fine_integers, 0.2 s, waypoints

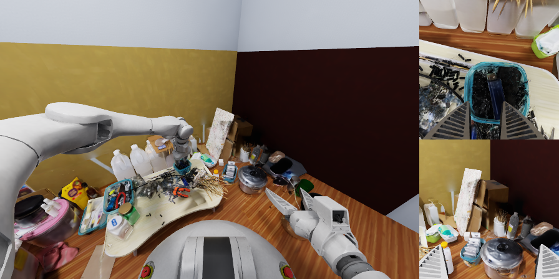R 336 -262 270, 94 -1 -35, -1 -100 1, 119. L 648 215 123, 30 19 -94, 66 -75 6, 41. Base. Camera 37 24 706, 84 0 -55, 0 -100 0
33614,-26229,27026,25688,-37,17925,11911,64804,21505,12303,-28186,-10885,-5415,4060,0,0,0

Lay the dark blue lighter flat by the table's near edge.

33593,-26236,27030,25677,-38,17939,11911,65721,21104,12028,-27911,-11225,-5105,4103,0,1,0
